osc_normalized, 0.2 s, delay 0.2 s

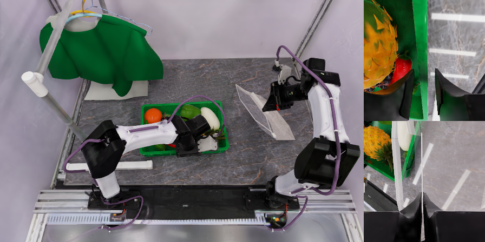R 297 -277 214, 37 55 -75, 41 -82 -41, 2. L 187 33 59, 11 -17 -98, -99 -6 -10, 30. Camera -178 10 942, 50 3 -87, 1 -100 -3

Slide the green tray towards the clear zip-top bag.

[0.000, 0.000, 0.000, 0.000, 0.000, 0.000, 1.00, 0.001, 0.001, 0.027, 0.000, 0.000, 0.000, 0.27]
